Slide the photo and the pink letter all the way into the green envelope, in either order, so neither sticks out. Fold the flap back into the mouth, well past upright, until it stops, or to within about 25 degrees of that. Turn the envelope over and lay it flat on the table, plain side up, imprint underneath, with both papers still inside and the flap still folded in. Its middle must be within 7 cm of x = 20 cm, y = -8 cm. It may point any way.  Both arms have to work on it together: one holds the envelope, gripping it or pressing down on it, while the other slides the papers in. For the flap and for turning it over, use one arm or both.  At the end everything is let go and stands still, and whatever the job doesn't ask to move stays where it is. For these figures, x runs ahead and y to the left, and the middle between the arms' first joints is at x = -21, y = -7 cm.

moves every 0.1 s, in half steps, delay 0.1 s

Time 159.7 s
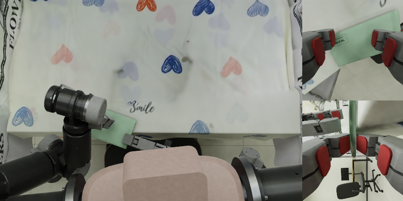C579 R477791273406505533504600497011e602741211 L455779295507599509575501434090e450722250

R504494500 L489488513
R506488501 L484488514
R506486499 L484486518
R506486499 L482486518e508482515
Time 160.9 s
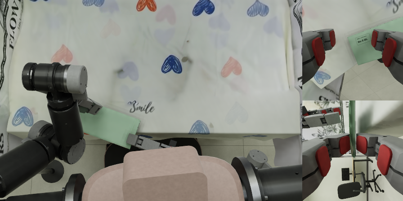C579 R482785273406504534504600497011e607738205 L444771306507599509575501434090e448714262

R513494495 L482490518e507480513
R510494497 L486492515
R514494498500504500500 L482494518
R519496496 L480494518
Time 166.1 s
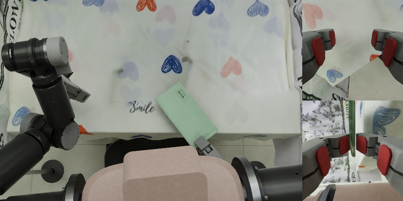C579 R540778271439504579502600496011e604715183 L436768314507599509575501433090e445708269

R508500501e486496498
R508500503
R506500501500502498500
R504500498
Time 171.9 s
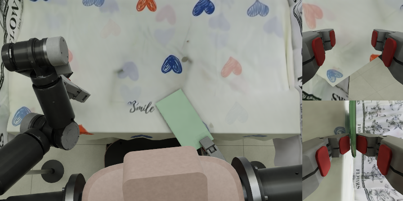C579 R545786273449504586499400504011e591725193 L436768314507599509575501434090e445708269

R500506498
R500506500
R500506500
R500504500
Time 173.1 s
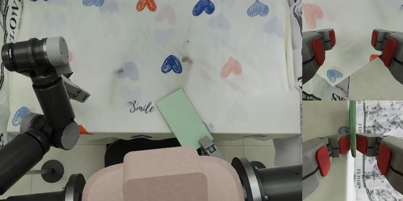C579 R545790272449504586499400504011e596727195 L436768314507599509575501434090e445708269

R500506500e515510508
R500506500e515510510
hold
hold
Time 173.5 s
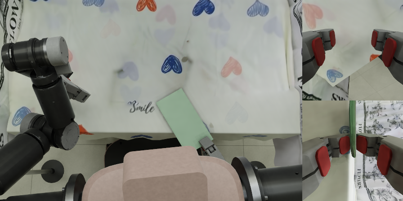C579 R546790273449504586499400504011e598728195 L436768314507599509575501434090e445708269

hold
hold
hold
R502500498502502502516
R502500498502502502516
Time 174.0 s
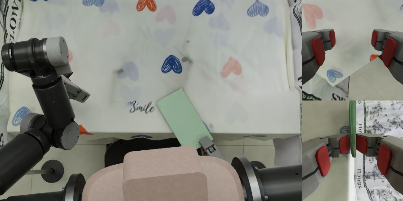C579 R545790272449503586499400503023e598729196 L436768314507599509575501434090e445708269

R502500502500500500534
R500498500500500500534
R500500498500502500508
hold
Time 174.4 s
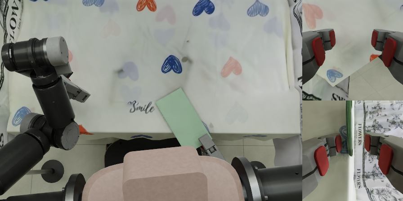C579 R546790273449503586499400503054e598729196 L436768314507599509575501434090e445708269

hold
hold
hold
hold
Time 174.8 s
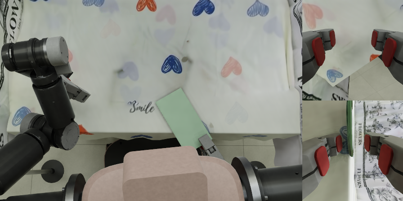C579 R545790272450504586499400504057e598729197 L436768314507599509575501434090e445708269

hold
hold
hold
hold
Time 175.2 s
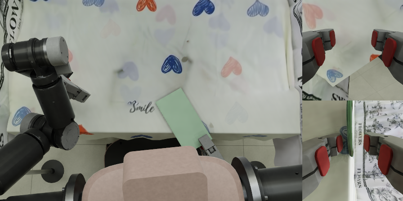C579 R545791272450504586499400504053e598729197 L436768314507599509575501434090e445708269

hold
hold
hold
hold
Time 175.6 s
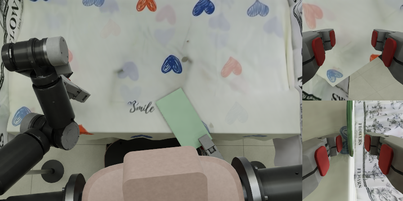C579 R545791272450504586499400504056e598729197 L436768314507599509575501434090e445708269

hold
hold
hold
hold
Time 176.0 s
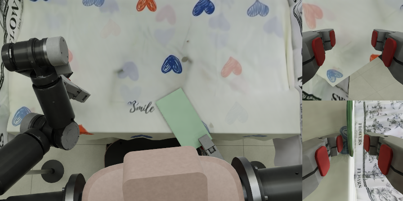C579 R545791272450504586499400504056e598729197 L436768314507599509575501434090e445708269

hold
hold
hold
hold
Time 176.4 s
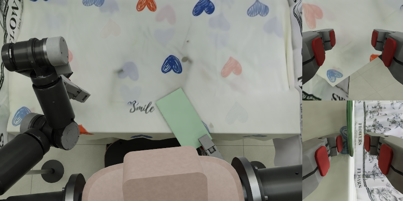C579 R545790272450504586499400504054e598729197 L436768314507599509575501434090e445708269

hold
hold
R503498492
R508498487498500500500
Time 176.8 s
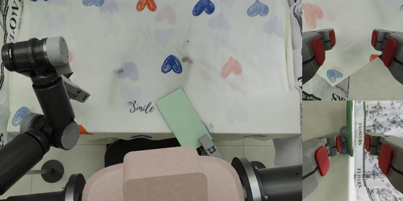C579 R546790272450503586499400503057e598729196 L436768314507599509575501434090e445708269

R509500487496500498500
R507498489
R505500489496500500500
R505500489
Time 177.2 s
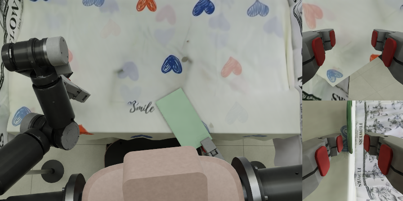C579 R548790269450506586498400506054e598727194 L436768314507599509575501434090e445708269

R505498489498500498500
R505500491
R505500492498500500500
R505500494e506486487
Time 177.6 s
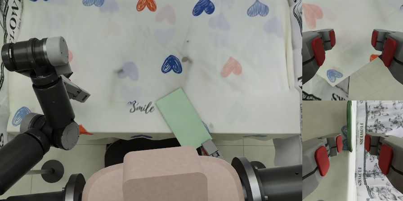C579 R548790267450507586497400507055e598725192 L436768314507599509575501434090e445708269

R503498494498500500500e506488487
R501500494
R503500494
R503500494498500498500
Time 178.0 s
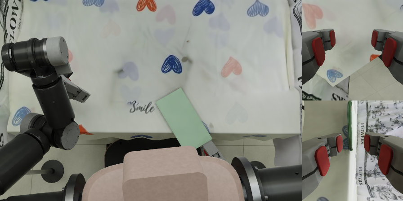C579 R549790266450509586497400508056e599723190 L436768314507599509575501434090e445708269

R502500496e497488490
R502500496
R502500496
R502500496
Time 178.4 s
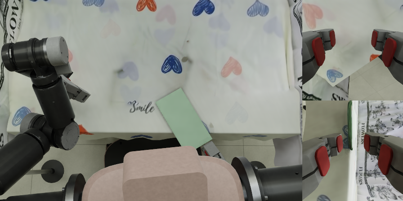C579 R550790265450510586496400509054e599722189 L436768314507599509575501434090e445708269

R503500494498500500500
R502500496e497488490
R500500496
R502500496498500500500
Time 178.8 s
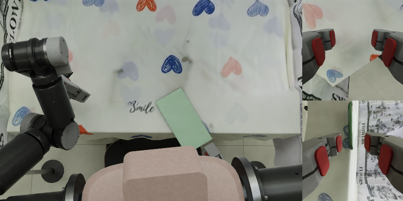C579 R550790265450510586496401509057e599721188 L436768314507599509575501434090e445708269

R502500496
R502498496
hold
hold
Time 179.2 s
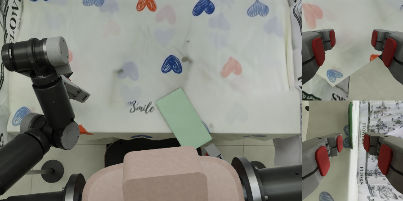C579 R551790264450511586495401510056e599721188 L436768314507599509575501434090e445708269

hold
hold
hold
hold
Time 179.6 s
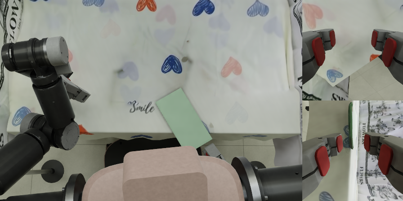C579 R551790264450511586495401510054e599721188 L436768314507599509575501434090e445708269

hold
hold
hold
hold
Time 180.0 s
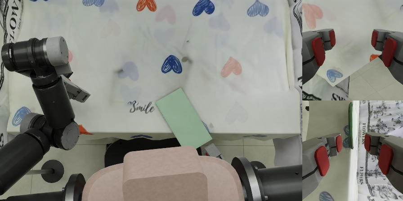C579 R551790264450511586495401510057e599721188 L436768314507599509575501434090e445708269

hold
hold
hold
hold
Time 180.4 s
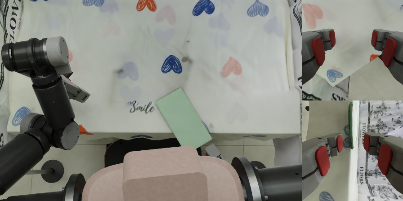C579 R551790264450511586495401510054e599721188 L436768314507599509575501434090e445708269

hold
hold
hold
hold
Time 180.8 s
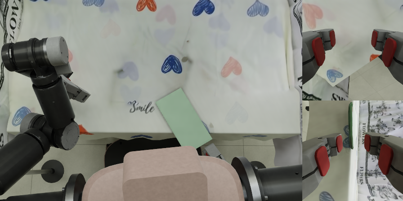C579 R551790264450511586495401510054e599721188 L436768314507599509575501434090e445708269

hold
hold
hold
hold
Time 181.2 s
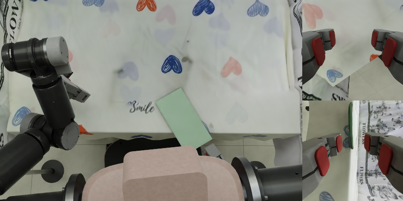C579 R551790264450511586495401510057e599721188 L436768314507599509575501434090e445708269

hold
hold
hold
hold
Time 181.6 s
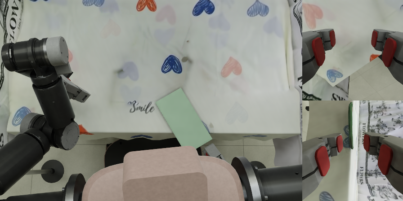C579 R551790264450511586495401511053e599721188 L436768314507599509575501434090e445708269

hold
hold
hold
hold
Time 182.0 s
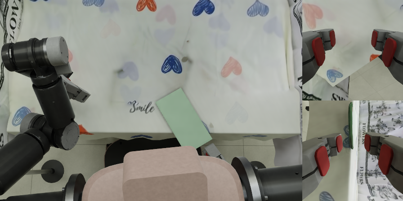C579 R551790264450511586495401511054e599721188 L436768314507599509575501434090e445708269

hold
hold
hold
hold
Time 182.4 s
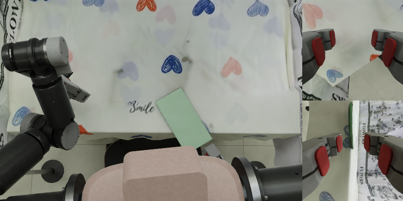C579 R551790264450511586495401511057e599721188 L436768314507599509575501434090e445708269

hold
hold
hold
hold
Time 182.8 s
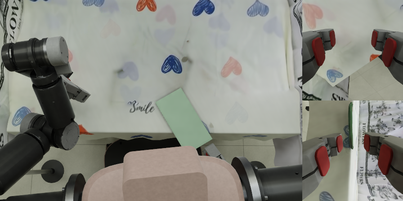C579 R551790264450511586495401511054e599721188 L436768314507599509575501434090e445708269

hold
hold
hold
hold
